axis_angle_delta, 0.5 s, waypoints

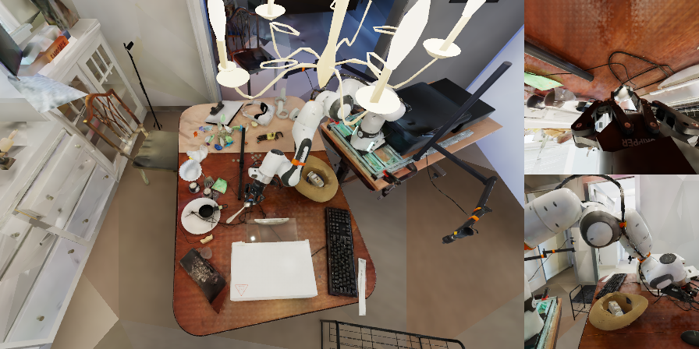R 823 54 67, 61 21 -77, -34 94 -1, 44. Camera 991 578 1195, -24 -49 -84, -90 43 0

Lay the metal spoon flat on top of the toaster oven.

position: 0.3 -3.9 6.9; rotation: -0.95 0.27 0.17 25.1; gripper: 0.4
